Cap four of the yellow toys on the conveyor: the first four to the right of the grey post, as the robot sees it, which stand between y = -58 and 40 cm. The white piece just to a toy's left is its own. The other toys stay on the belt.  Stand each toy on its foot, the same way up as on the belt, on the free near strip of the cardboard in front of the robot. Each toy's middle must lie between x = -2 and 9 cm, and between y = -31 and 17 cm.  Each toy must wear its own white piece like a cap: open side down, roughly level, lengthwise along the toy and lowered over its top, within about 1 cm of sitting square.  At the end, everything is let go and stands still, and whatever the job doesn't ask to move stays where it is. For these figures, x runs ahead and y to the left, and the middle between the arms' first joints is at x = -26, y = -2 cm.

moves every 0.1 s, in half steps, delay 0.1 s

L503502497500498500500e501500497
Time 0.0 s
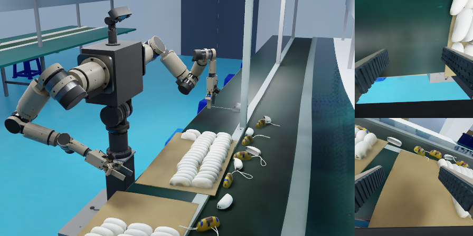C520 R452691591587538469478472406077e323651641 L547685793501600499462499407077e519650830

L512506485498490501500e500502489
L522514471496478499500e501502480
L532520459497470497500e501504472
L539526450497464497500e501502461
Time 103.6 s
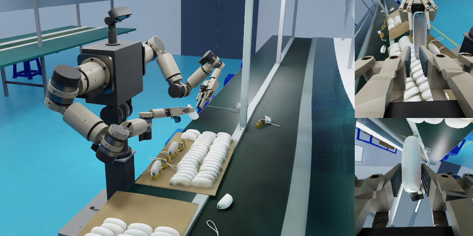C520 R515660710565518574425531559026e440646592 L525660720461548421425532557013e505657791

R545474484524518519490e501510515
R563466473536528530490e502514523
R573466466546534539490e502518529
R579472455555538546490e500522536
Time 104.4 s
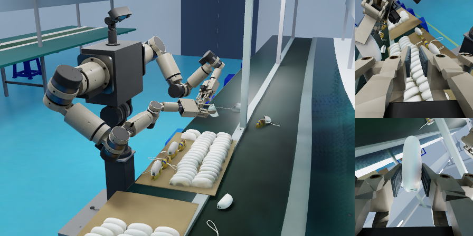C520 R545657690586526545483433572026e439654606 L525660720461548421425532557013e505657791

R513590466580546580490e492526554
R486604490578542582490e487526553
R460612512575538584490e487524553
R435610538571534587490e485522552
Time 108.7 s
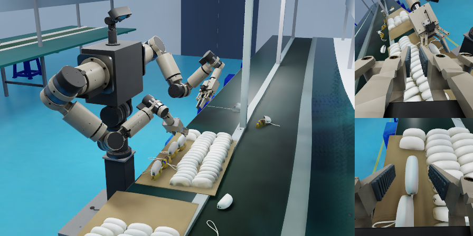C520 R502695714525565572595500468052e430667627 L525660720461548421425532557013e505657791

R500484500
hold
hold
hold
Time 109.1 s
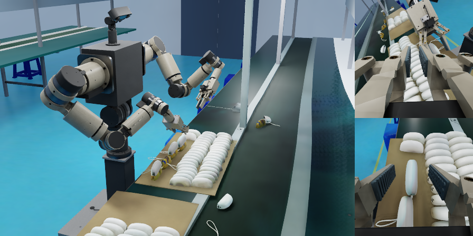C520 R502692714525564572595500468052e431666627 L525660720461548421425532557013e505657791

R505500496e501500502
R517502488497504497500e499500503
R532506476493508492500e496502501
R544508463492512488500e494506502
R554508449491514486500e491508503
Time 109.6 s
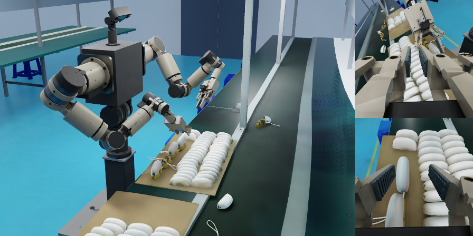C520 R509693709533566568592493462052e430666628 L525660720461548421425532557013e505657791

R564510435488518483500e489508504
R568510423483520481500e489510504
R568510410481520481500e487508507
R567510397479522482500e486510507
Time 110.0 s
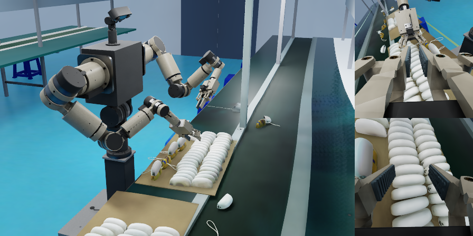C520 R522695694549568555585477453052e428668628 L525660720461548421425532557013e505657791

R561510387474524482500e486510507
R554510377472524482500e483512506
R548510366471526483500e482512509
R538506361469526484500e482512509
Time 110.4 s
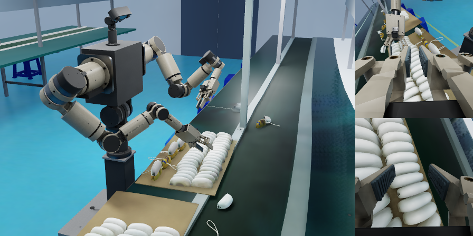C520 R537697663569567525568452445052e425670630 L525660720461548421425532557013e505657791

R524504364466522489500e484510508
R514504366465522491500e486508509
R504500369466522493500e483510510
R494498377466520495500e484508510
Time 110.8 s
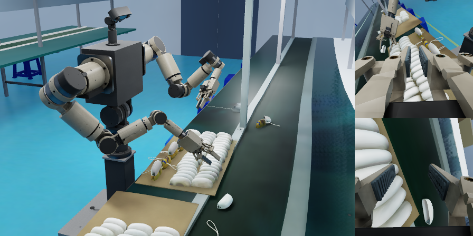C520 R541697636576565498555434449052e421672632 L525660720461548421425532557013e505657791

R487496388467518497500e484510508
R481496399470516498500e484508508
R478494408472514499500e486508507
R476494421473512503500e489506506
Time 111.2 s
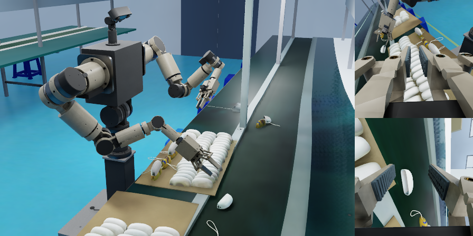C520 R538696611576559471547421460052e418674634 L525660720461548421425532557013e505657791

R479494435477510502500e491504505
R483494451482508502500e491504505
R485496465486506503500e495502504
R491498482494504500500e494502502
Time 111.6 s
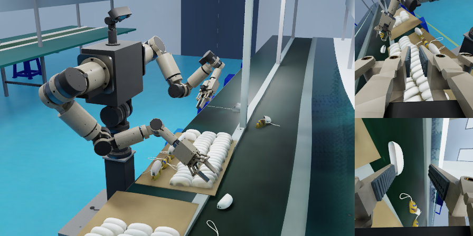C520 R533694598572554457545416470052e416675635 L525660720461548421425532557013e505657791

R498500494e498502501
hold
hold
hold
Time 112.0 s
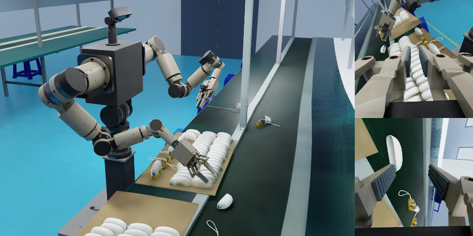C520 R533694596571554455545416471052e416675635 L525660720461548421425532557013e505657791

hold
R500500500500500500466
R500500500500500500466
R500500500500500500476
R500500500500500500494
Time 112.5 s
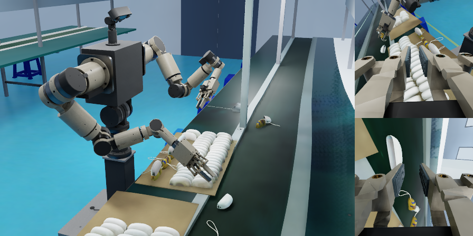C520 R533694596571554455545416471021e416675635 L525660720461548421425532557013e505657791

hold
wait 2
R505510496
R508520493
R510524492
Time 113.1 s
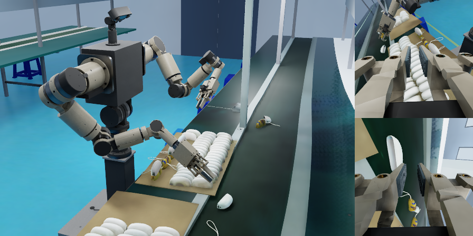C520 R534696596572553455545416471018e416675633 L525660720461548421425532557013e505657791

R510524492e505502460
R509524490e505502456
R510522488
R510522492
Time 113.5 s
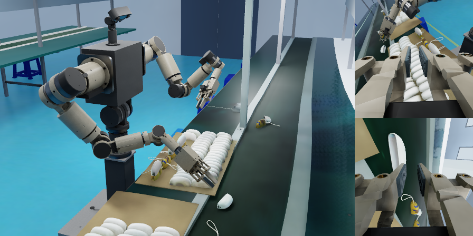C520 R536702594571554455545416471018e417675628 L525660720461548421425532557013e505657791

R507514495
R506514494501500502500
R510520492
R510522492
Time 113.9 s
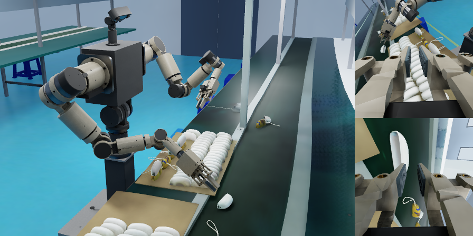C520 R538706593571554455546416471018e418675627 L525660720461548421425532557013e505657791

R509524490
R511524490
R512522492
R510524492
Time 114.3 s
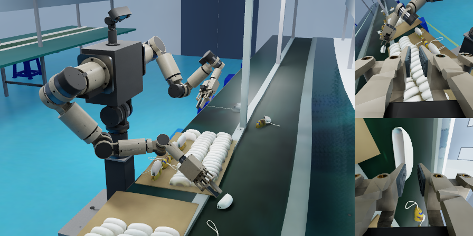C520 R540710591571554455546416471018e419674626 L525660720461548421425532557013e505657791

R504514494
R510510492
R517514490
R510506492
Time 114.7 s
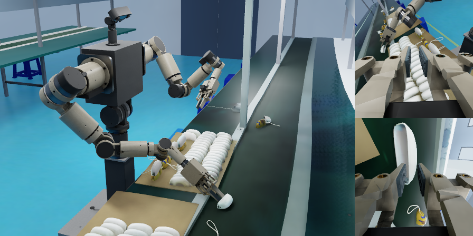C520 R543714589571554455546416471018e421673624 L525660720461548421425532557013e505657791

R510506492
R517514490
R510508492
R505496496501500502492e507498513
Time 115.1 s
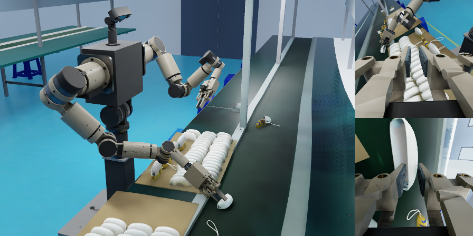C520 R545716588571554455546416471018e424672623 L525660720461548421425532557013e505657791

R503492497501500502492e505498515
R504492499500500500485
R504492499500500500489
R502496499
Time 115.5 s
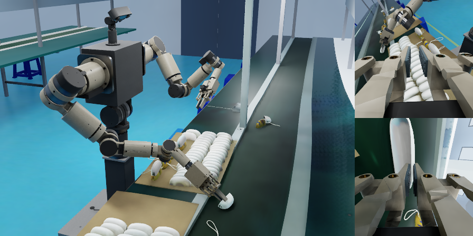C520 R546715587571555455546416471003e425671625 L525660720461548421425532557013e505657791

hold
R500488500
R500476500
R502472499
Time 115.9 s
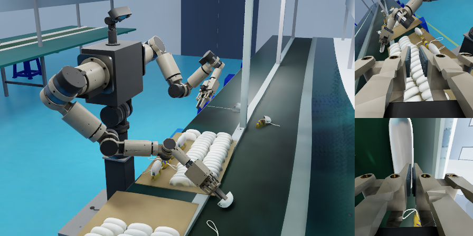C520 R546713587571555455546416471002e425671625 L525660720461548421425532557013e505657791

R502472499
R501474502
R501480502
R500480500
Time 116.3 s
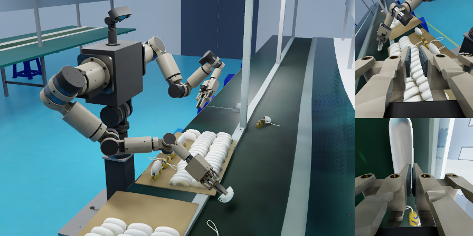C520 R546707587571555455546416471002e426670625 L525660720461548421425532557013e505657791

R500474500
R502472499
R502472499
R500474500
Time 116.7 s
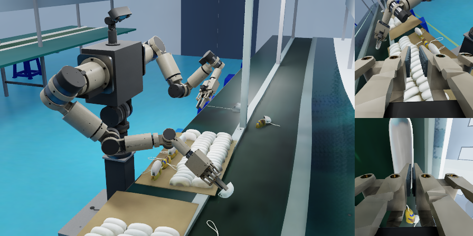C520 R546701587571555455546416471002e427670625 L525660720461548421425532557013e505657791

R500480500e502498482
R500492500e500498481
hold
hold
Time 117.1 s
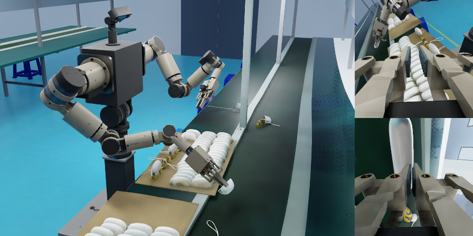C520 R546698587571555455546416471002e427670623 L525660720461548421425532557013e505657791

hold
R502494506497496497499e495504498
R509480520492486490499e478514493
R512464545488474483499e461524486
R507450578483462476499e442530480
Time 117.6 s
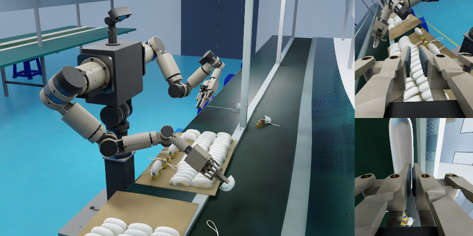C520 R548694590577549459543413478002e423672622 L525660720461548421425532557013e505657791

R494446619480452473499e426534478
R472446659480444473499e416532479
R445448690484438474499e410528479
R416450711491436474499e408522480
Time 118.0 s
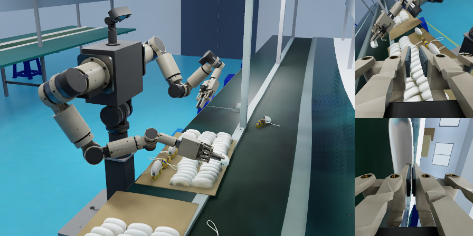C520 R545681621596525490526404505002e407678618 L525660720461548421425532557013e505657791

R394454708495438474499e410516481
R388460680497446480499e424508485
R403470632502462487499e443504490
R438482577504478492499e466502495
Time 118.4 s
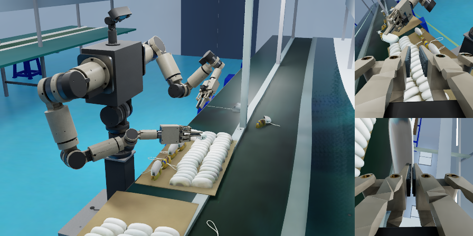C520 R523670663595508531504401515002e391681614 L525660720461548421425532557013e505657791

R479496524499492498499e489500498
R497500503
hold
hold
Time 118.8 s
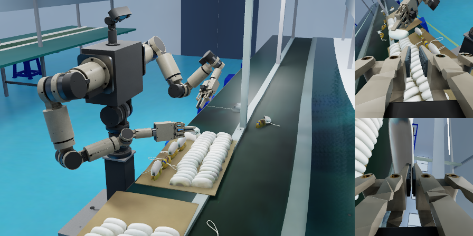C520 R518669669593506537501401515002e387682613 L525660720461548421425532557013e505658791

hold
L499502496499498504500e498502501
L493502486500494517500e494506500
L484504472501492533500e489510500
L480506461501488551500e487512500
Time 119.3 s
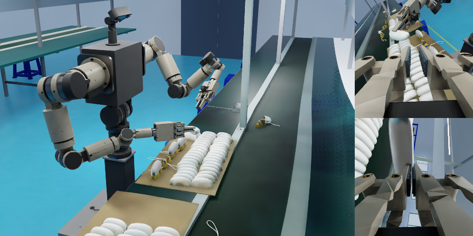C520 R518669669593506537501401515002e387682613 L524660718459544420420524555013e503659791

L477508453504484564500e483516500
L476508449505484575500e481518500
L479510446508484582500e479518501
L485516446511482590500e477518500
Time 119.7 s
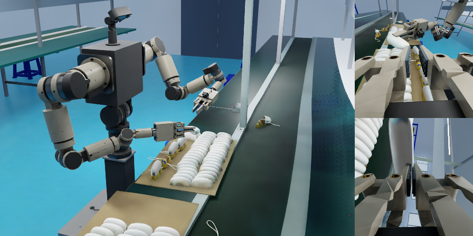C520 R518669669593506537501401515002e387682613 L519661707451522416413477544013e500662791

L492520448514482593500e475520501
L497524450515484595500e477518500
L501530455513486591500e477516500
L504538463515490584500e479514501
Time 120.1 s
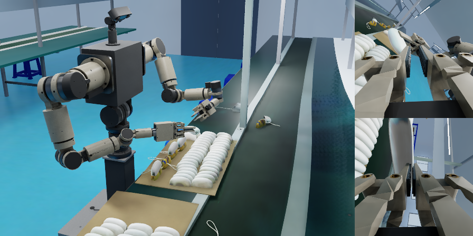C520 R518669669593506537501401515002e387682613 L518666695457497410448420528013e494666791

L506540468514492576500e481512500
L508536474512490564500e481512500
L505530483508494546500e484510502
L501520491505498526500e494504500
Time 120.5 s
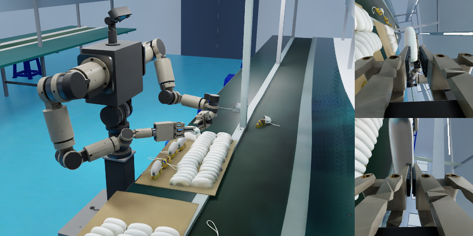C520 R518669669593506537501401515002e387682613 L520673688469485406496402517013e490669792

L501508496503498509500e496502501
hold
hold
hold
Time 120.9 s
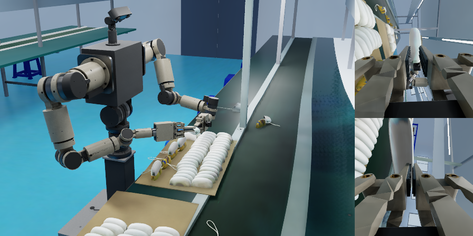C520 R518669669593506537501401515002e387682613 L520675687471484406503401516013e489669792

hold
L500500500500500500536
L500500500500500500536
L500500500500500500525
